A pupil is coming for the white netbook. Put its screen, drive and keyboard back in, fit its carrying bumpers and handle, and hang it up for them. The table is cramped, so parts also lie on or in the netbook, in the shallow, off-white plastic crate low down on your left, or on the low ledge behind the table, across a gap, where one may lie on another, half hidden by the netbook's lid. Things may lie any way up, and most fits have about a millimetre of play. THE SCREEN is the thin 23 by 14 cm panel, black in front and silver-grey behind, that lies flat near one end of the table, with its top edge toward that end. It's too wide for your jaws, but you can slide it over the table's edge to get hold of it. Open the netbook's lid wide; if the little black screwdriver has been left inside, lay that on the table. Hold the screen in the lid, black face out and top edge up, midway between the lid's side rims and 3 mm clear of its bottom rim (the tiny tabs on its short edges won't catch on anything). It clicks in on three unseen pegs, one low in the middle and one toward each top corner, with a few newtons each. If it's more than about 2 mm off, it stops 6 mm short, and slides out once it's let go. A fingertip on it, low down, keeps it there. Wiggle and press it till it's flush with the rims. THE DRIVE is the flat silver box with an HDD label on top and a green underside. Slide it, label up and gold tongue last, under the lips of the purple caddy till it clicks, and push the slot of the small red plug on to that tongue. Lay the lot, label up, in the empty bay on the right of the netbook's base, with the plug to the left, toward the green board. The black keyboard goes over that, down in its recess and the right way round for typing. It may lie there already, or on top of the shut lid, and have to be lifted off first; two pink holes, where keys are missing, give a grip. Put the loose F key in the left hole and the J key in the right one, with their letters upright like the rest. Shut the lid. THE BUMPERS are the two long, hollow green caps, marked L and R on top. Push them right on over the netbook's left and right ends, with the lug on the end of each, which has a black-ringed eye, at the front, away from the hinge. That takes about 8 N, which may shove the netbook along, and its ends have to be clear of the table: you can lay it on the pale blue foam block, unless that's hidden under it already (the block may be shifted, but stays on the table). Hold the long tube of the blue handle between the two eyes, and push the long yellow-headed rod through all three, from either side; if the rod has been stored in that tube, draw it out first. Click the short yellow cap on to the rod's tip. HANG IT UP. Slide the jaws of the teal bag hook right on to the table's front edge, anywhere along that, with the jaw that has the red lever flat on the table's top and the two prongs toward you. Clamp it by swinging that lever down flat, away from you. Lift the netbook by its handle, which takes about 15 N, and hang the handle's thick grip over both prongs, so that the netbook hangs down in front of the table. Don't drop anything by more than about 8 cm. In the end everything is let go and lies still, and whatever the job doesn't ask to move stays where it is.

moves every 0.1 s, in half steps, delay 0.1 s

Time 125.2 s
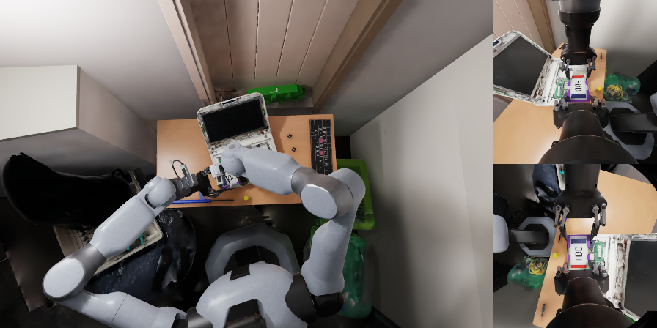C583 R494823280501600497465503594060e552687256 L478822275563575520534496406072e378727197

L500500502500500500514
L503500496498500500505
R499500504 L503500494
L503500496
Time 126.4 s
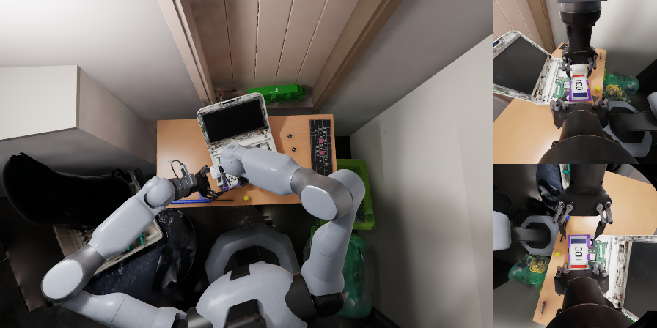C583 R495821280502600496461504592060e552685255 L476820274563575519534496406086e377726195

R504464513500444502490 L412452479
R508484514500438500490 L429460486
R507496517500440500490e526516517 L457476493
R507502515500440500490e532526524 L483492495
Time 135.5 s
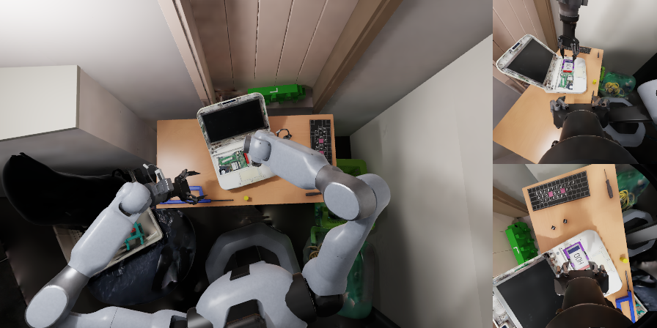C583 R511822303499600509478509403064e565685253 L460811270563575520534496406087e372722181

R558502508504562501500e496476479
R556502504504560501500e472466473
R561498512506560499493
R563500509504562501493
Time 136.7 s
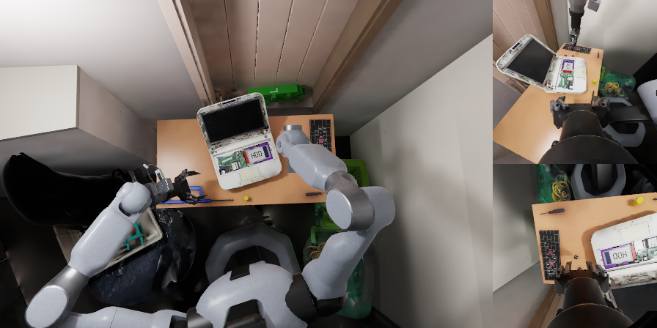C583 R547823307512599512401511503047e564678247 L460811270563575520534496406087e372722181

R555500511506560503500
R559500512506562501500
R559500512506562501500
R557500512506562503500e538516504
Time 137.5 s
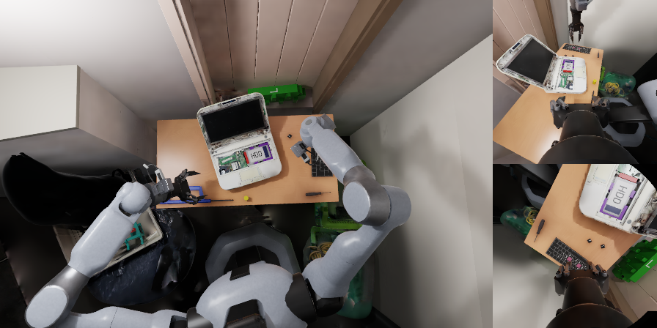C583 R569823310517598506441506581047e575683248 L460811270563575520534496406087e372722181

R557502510506562503500e542520501
R557504512506562503500e546524502
R537534508504552503500
R517562507504542503500
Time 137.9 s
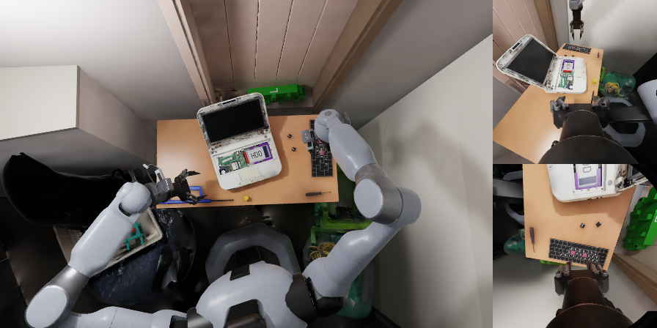C583 R581826312517598501486501599047e582688250 L460811270563575520534496406087e372722181

R506560501502526502500
R502540500500514500500
R497518504502506500500
R500506502e510508502
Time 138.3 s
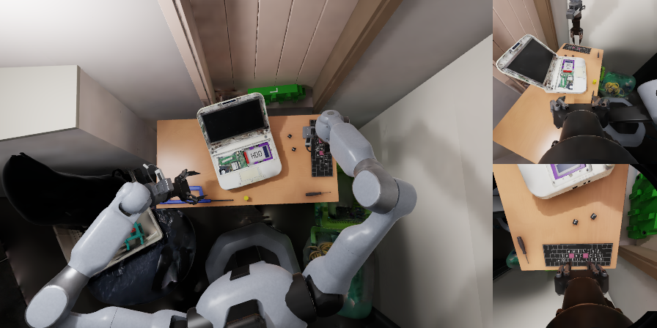C583 R582834311517599499498501600047e583693254 L460811270563575520534496406087e372722181

hold
hold
hold
hold
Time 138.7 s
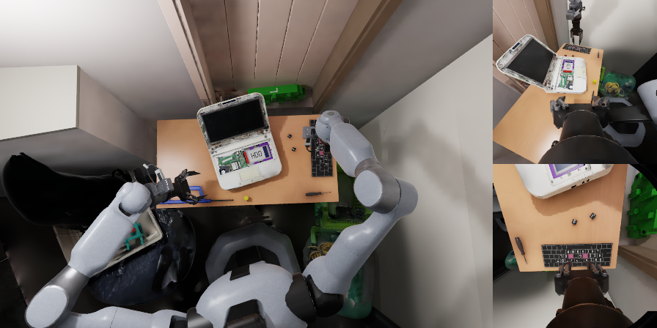C583 R581835312517599500499500600047e584694254 L460811270563575520534496406087e372722181

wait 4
R496502499
R494506501
R492508501
R494508501
R491506503
R492506501
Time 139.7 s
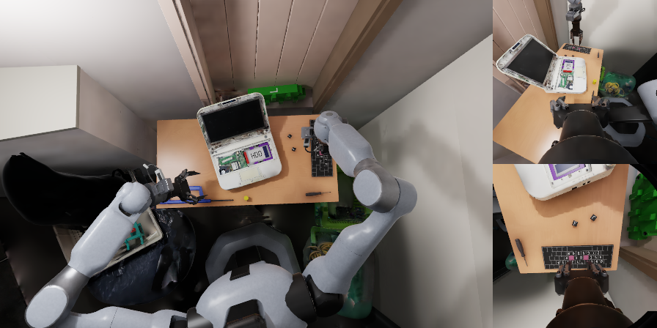C583 R580836311517599500499500600047e584695255 L460811270563575520534496406087e372722181

R492508501
R494508501
R494510501
R496510501
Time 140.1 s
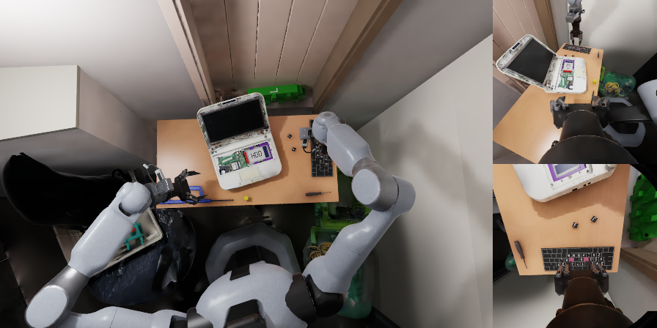C583 R579837311517599500499500600047e584695256 L460811270563575520534496406087e372722181

R498510502
R498508502
R499508504
R499510504
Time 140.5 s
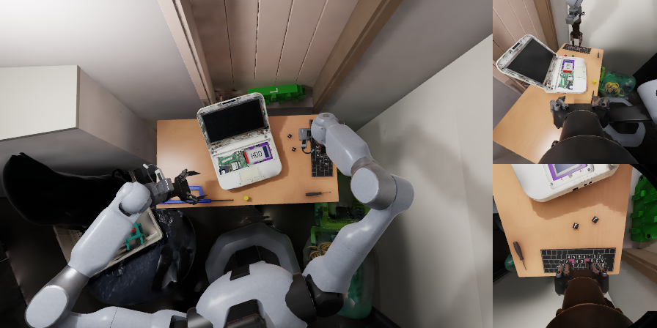C583 R579839311517599500499501600047e583696256 L460811270563575520534496406087e372722181

R499508504
R500506502
R500500500
hold
hold
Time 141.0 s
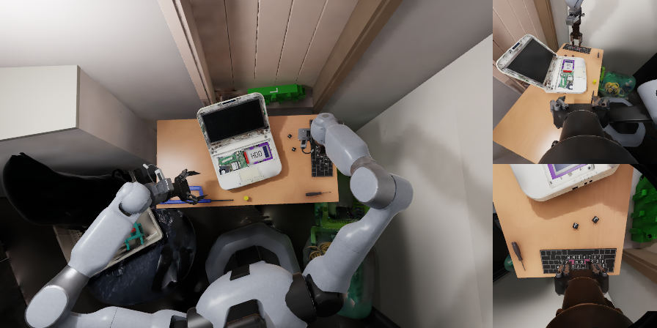C583 R579840311517599500499500600046e583697257 L460811270563575520534496406087e372722181

hold
R501502504
R501500504
R499500504500500500460
R500500502500500500460
R500502500500500500464
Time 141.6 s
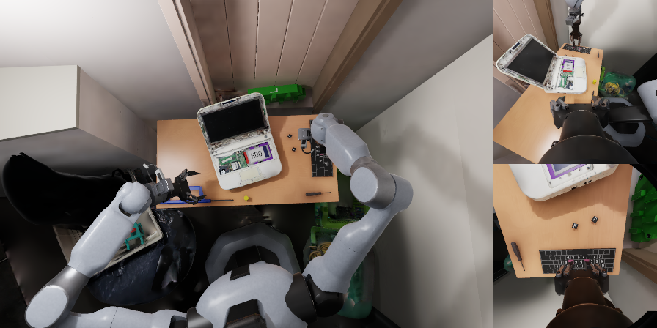C583 R579840311517599500499500600035e583697257 L460811270563575520534496406087e372722181

R500502500500500500465
R500502502500500500465
R500502500500500500465
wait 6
R500486500
R500470500
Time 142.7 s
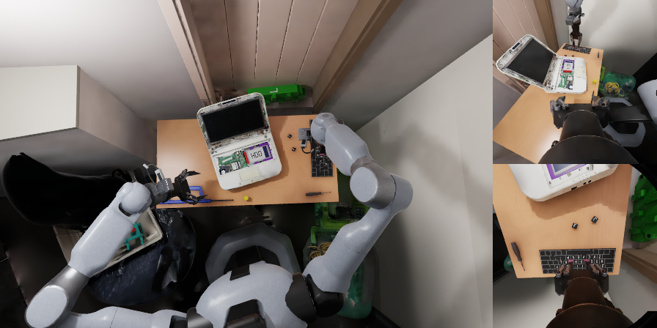C583 R579840311517599500499500600035e583696256 L460811270563575520534496406087e372722181

R485442493500488500490
R470424485500478500490
R441434467500460500490
R425454453502446498490
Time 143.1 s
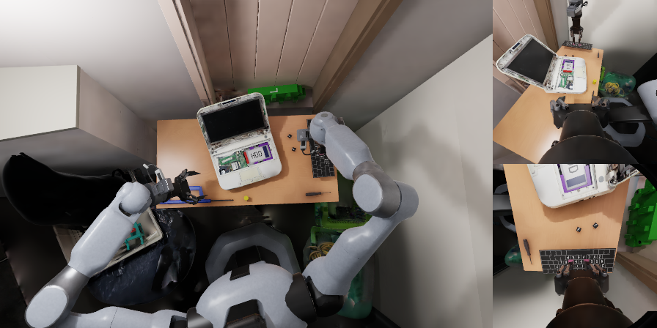C583 R575829310517599502487500599035e582689251 L460811270563575520534496406087e372722181

R413466442500440498490e493456460
R411464442500438500490e497462461
R407468450500438500490
R406474457502440500490
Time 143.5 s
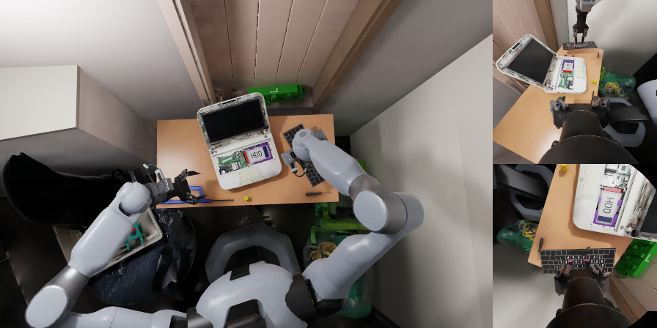C583 R556821299514598511443499582035e578680244 L460811270563575520534496406087e372722181

R404484467502440500490
R403490475502440498490
R400492481500440498490e474498508
R398494480500438500490e478502512
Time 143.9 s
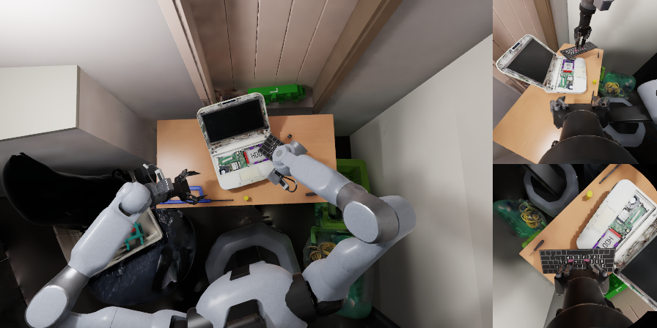C583 R539818295510598517416499555035e572676242 L460811270563575520534496406087e372722181

R399496485500440500490
R401496487502440498490
R402500503502440498490
R404504516502440500490e476524534
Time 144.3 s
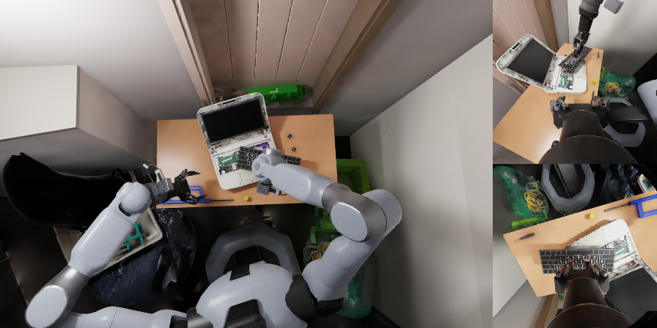C583 R518818293502598519401499514035e566677245 L460811270563575520534496406087e372722181

R404508528502442500490e485536542
R404510528502444502490
R435522525502464500490
R472536520502488500490
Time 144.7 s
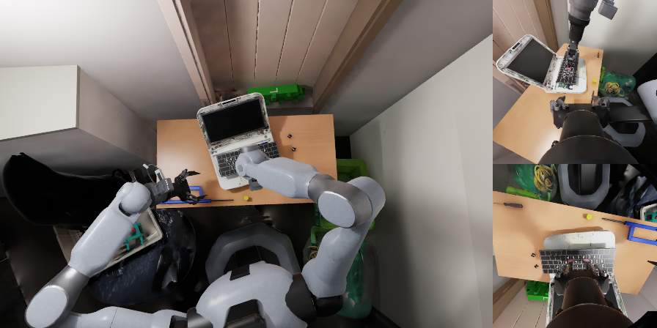C583 R500820297494598519403499474035e561683252 L460811270563575520534496406087e372722181

R492532511e507536530
R499520508e518530523
R497506506
R497500506
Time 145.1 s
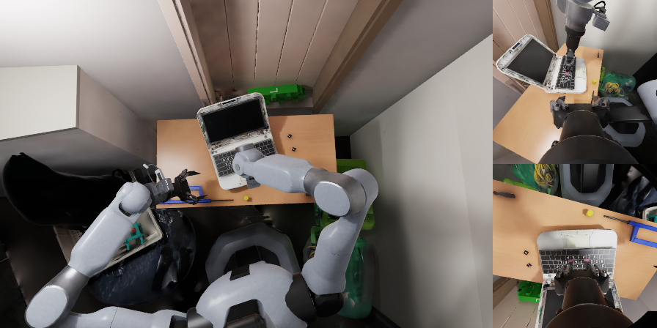C583 R498826298493598519404499471035e560688257 L460811270563575520534496406087e372722181

R499496506
R501496506
R501496504
R501496504
R499496504
hold
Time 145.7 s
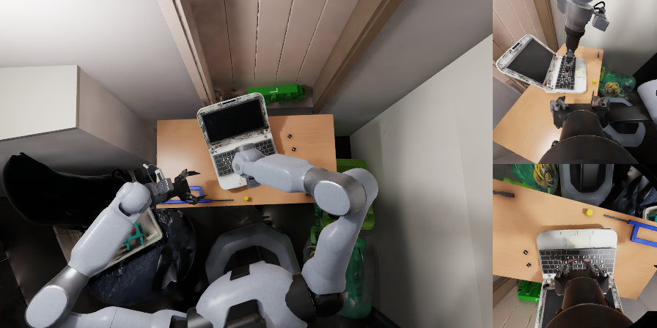C583 R497826299493598520404499471035e560688257 L460811270563575520534496406087e372722181

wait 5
R500504502
R498508502502498500490
R498510500
R499512494
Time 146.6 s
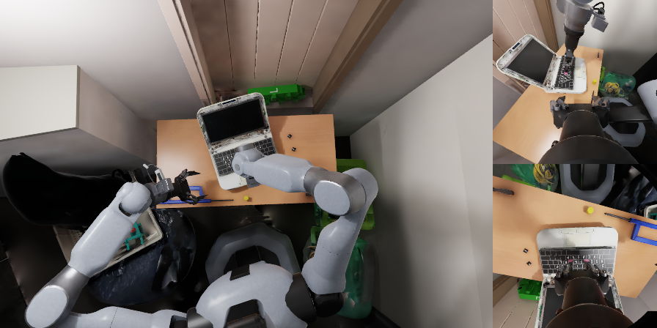C583 R497826300493598521404500470035e560689257 L460811270563575520534496406087e372722181

R499512494e508516512
R499512494e510518512
R499512494
R501510496
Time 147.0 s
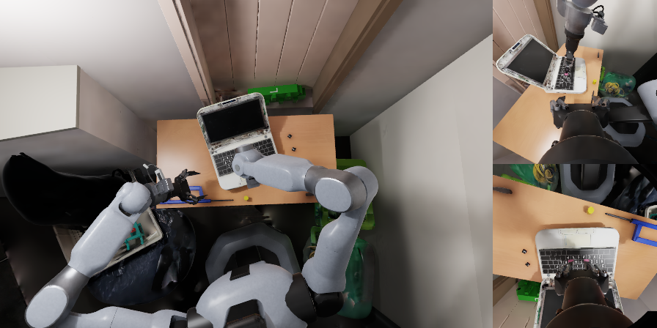C583 R497828300493598521405500470035e561691259 L460811270563575520534496406087e372722181

R500500500
R500500500
hold
hold
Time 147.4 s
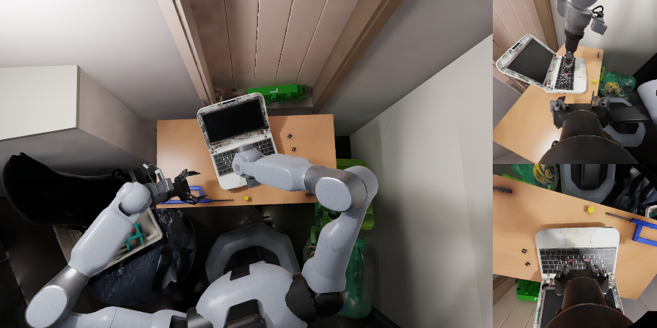C583 R497828300493598521405500470035e561691259 L460811270563575520534496406087e372722181

hold
R500502498500500500514
R500502498500500500510
R500502498500500500509
hold
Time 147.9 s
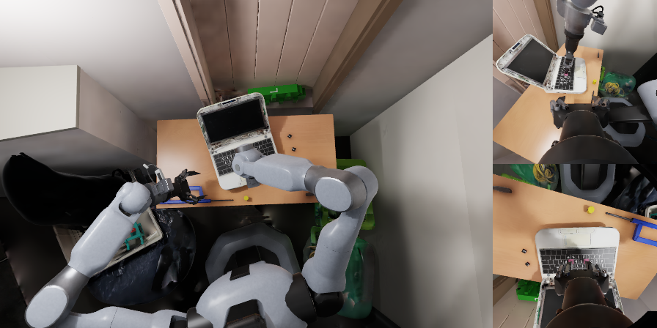C583 R497828300493597521405500470045e561691259 L460811270563575520534496406087e372722181

hold
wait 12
R500502500
R500502500500500500460
R500502500500500500460
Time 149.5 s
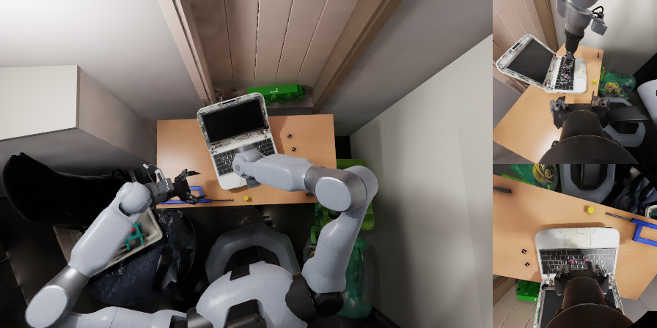C583 R497828300493597521405500470040e561691259 L460811270563575520534496406087e372722181

R502500500500500500465
R502500500500500500465
R502502500500500500465
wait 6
R502500498
R503500496
R503500494
R503500492
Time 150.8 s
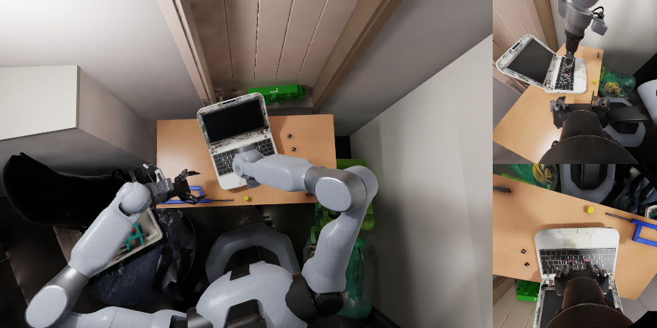C583 R497828300493597521405499470035e561691259 L460811270563575520534496406087e372722181

R503502494
R503504496
R500500500
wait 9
R501500496
hold
R501500496
R500502498496500499490
hold
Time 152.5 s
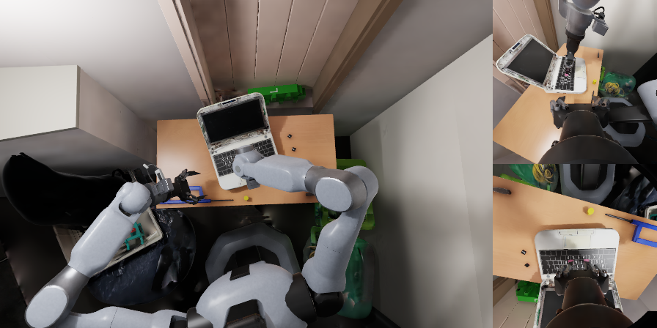C583 R497828299493598520405499470036e561691259 L460811270563575520534496406087e372722181

R500502500496500499490
R500502500494500497490e505512507
Re507512507
hold
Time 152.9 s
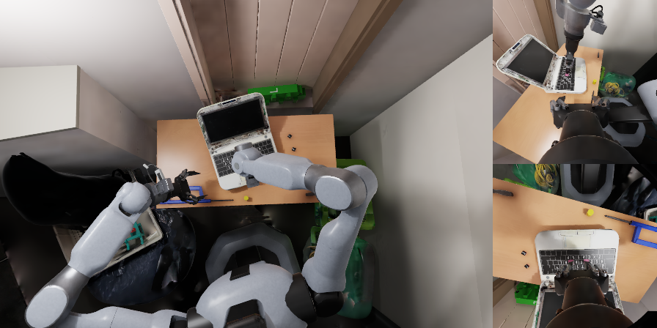C583 R497829299494598518405500470036e561692260 L460811270563575520534496406087e372722181

hold
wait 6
R500500500500500500514
R500500500500500500509
R500500500500500500508
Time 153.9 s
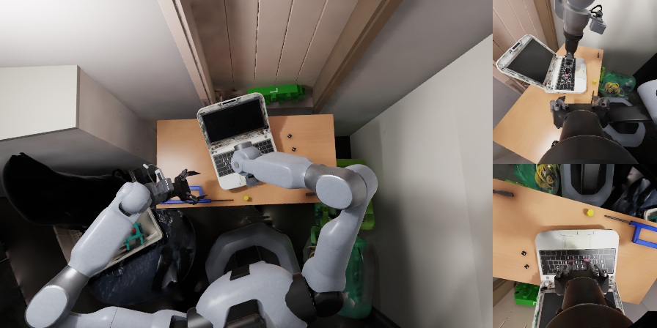C583 R497829299494598517405500470039e562693260 L460811270563575520534496406087e372722181

hold
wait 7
R500478500
R502456498498504502500
R544454514491518503500
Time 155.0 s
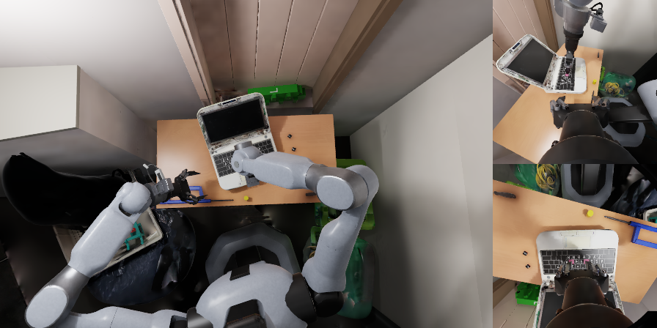C583 R498826298495599516404500471044e564692259 L460811270563575520534496406087e372722181

R589468525484532501500
R623490541480540499489
R626502546480542501489e582534498
R632510547478542500486e581544502
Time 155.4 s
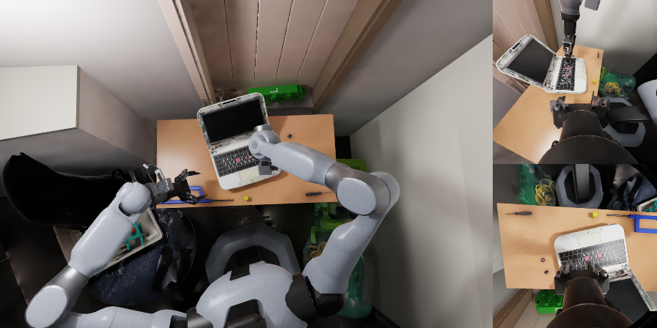C583 R519821304497600503400497496035e577693256 L460811270563575520534496406087e372722181

R630512545478542500492
R628512546480542499495
R628514546480542499500
R590542534486532500500e538560517
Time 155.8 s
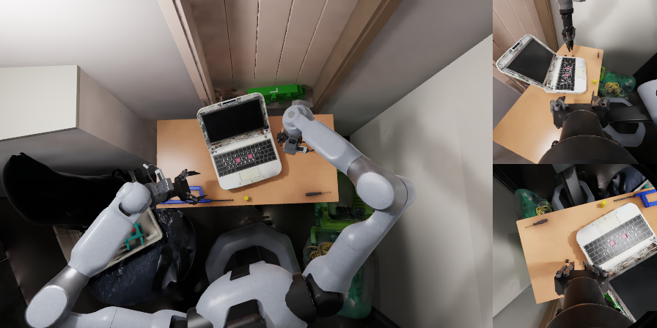C583 R541824310495599489402498522028e587700256 L460811270563575520534496406087e372722181

R553568523492520499500e528570525
R515562505494510501500
R505540505
R499516506
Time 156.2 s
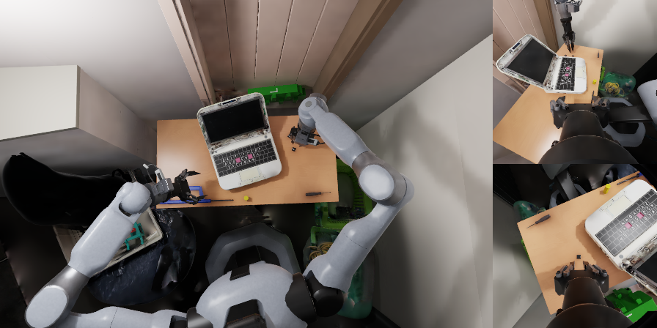C583 R551834313494598483406500535028e592709260 L460811270563575520534496406087e372722181

R500506502
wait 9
R498502498
R497504493
R495506491
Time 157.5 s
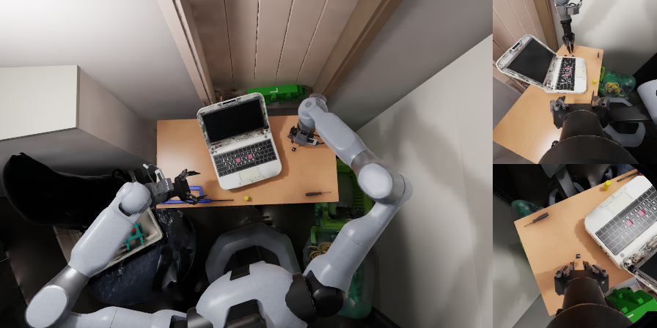C583 R551836313494598484406500535028e592711260 L460811270563575520534496406087e372722181

R497506491
R499506492e517516497
R498508489e519518497
R498508487
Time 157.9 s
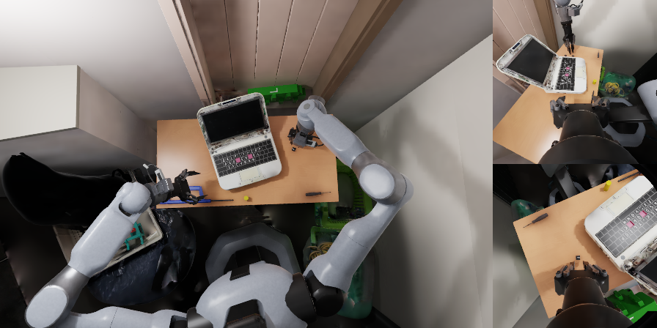C583 R550837312494598484406500535028e593712260 L460811270563575520534496406087e372722181

R498506489
R499506492498502500500
R499508494
R499510494e513514498
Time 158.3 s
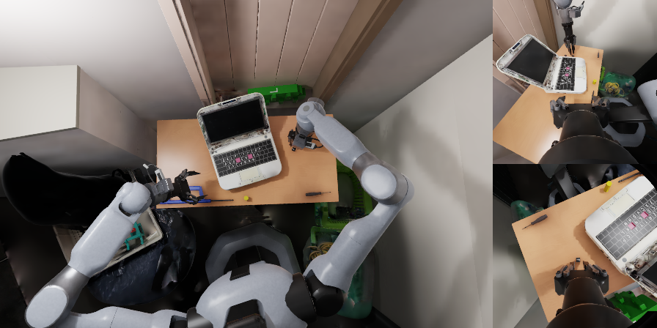C583 R550838310494598483406500535028e594713260 L460811270563575520534496406087e372722181

R499508494e514516498
R501508494
R501510496
R503510496
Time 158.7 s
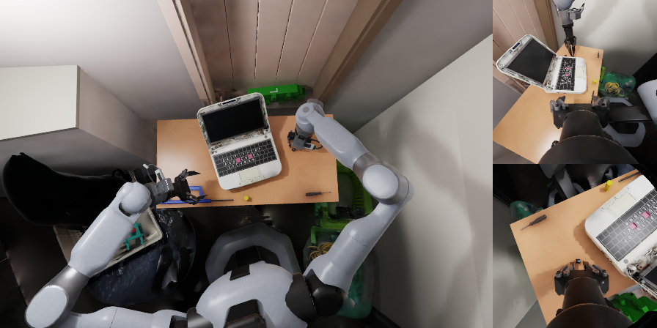C583 R549840310494598483407500536028e595715260 L460811270563575520534496406087e372722181

R500508498
R500508500
R502510498e510514500
R500500500
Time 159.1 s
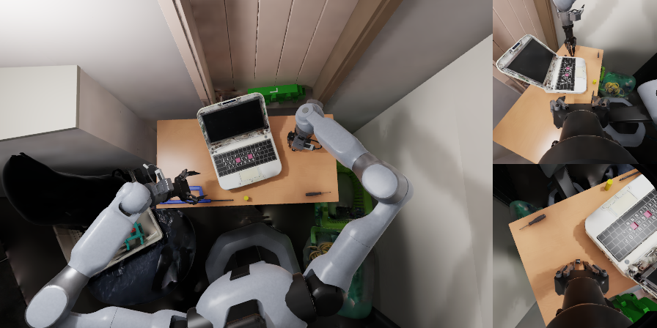C583 R549840310494598483406500535026e595716260 L460811270563575520534496406087e372722181

R500500500500500500500
hold
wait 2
R503500494
R506500491498502500500
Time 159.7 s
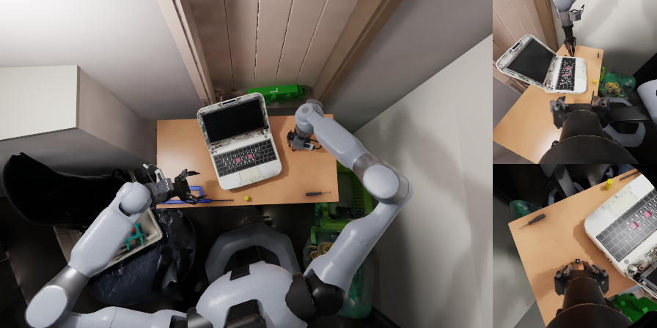C583 R549840310494598484406500535026e596717260 L460811270563575520534496406087e372722181

R505500493498502500473
R505500497500502500473
R502500498500502500483
R502500498500500500487
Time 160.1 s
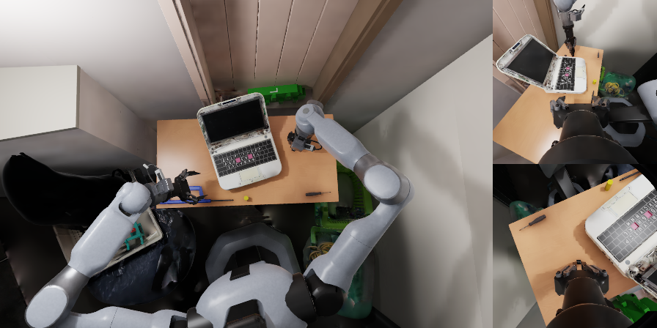C583 R549841309493598483407500536014e597717260 L460811270563575520534496406087e372722181

R502500500500500500487
R502500500500500500487
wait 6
R498488500
R498476500500504500490
R473452493500516500490
R451436490500526498490
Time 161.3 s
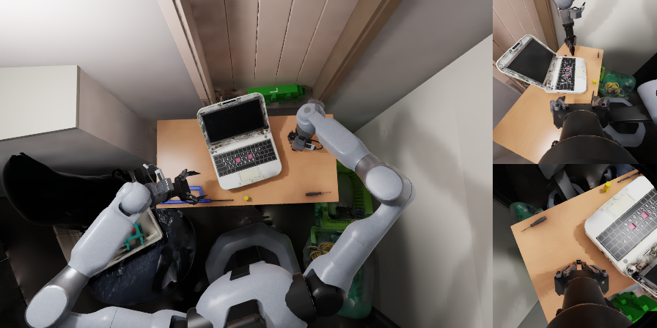C583 R549837309493598483408500539014e597715259 L460811270563575520534496406087e372722181

R413430485502534500490
R389432485504542503490
R377454471501544504490e475478506
R375472462499544504490e469490513
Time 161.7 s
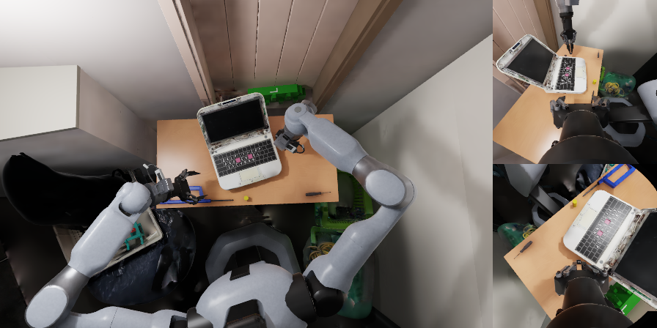C583 R532825306488599488423499564014e594709258 L460811270563575520534496406087e372722181

R369486459499544504490
R368488463501544504490
R374494464502544502490
R378500465500546502490
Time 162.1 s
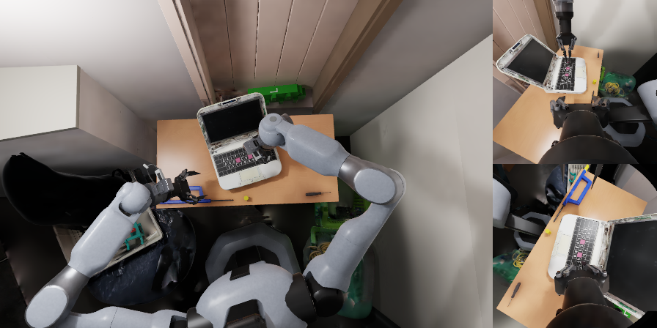C583 R506821300482598494450496587014e586707261 L460811270563575520534496406087e372722181

R416516471500532500490
R455530480500518500490
R484528489498508500490e469490505
R491518490e466472498
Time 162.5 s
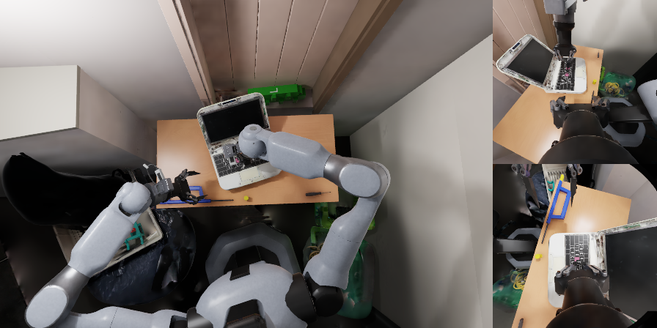C583 R491825296481598498470496595014e578709265 L460811270563575520534496406087e372722181

R500504502
hold
hold
hold
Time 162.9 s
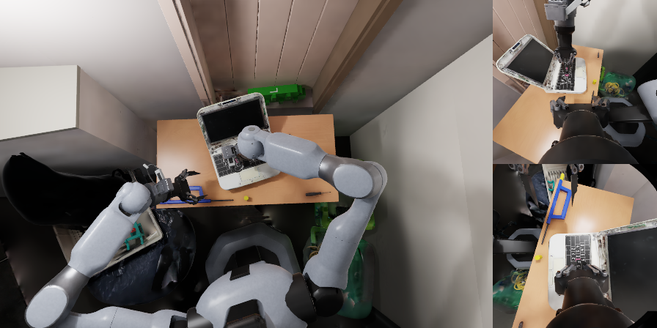C583 R491826296481598498470496595014e574706265 L460811270563575520534496406087e372722181

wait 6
R500504498
R500508498
R500508498e481480495
R500508498e475474494
R505506505
R506508503
